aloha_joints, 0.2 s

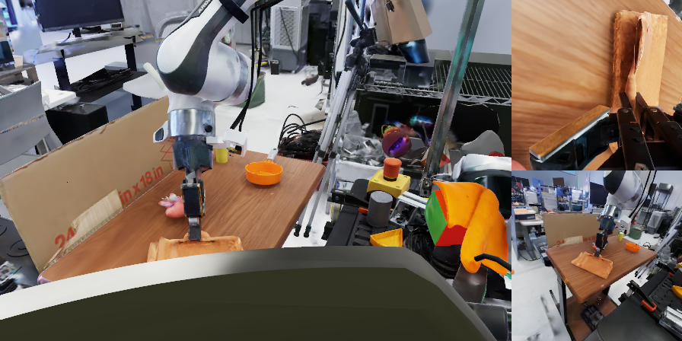R joints -17 42 23 -108 20 129 -40, 541 161 39, -29 50 -82, -39 71 58, 9. Camera 195 624 475, 38 -79 -48, -90 -44 0
[-0.294, 0.729, 0.409, -1.883, 0.341, 2.245, -0.705, 0.10]

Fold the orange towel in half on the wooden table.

[-0.297, 0.738, 0.405, -1.842, 0.321, 2.199, -0.725, 0.00]
